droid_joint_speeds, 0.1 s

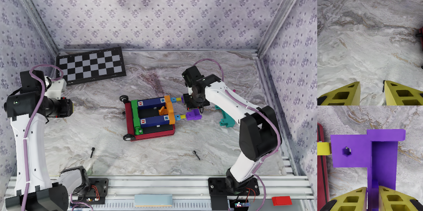R joints 27 98 74 -53 4 16, 326 -153 102, 24 4 -97, 17 -99 0, 10. L joints 12 62 77 -77 6 11, 227 339 255, 46 0 -89, 2 -100 1, 23. Camera -170 -2 953, 50 0 -86, 0 -100 0

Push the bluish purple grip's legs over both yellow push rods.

[0.11, 0.06, 0.06, -0.02, 0.02, 0.12, 1.00, 0.00, 0.00, 0.00, 0.00, 0.00, 0.00, 0.74]
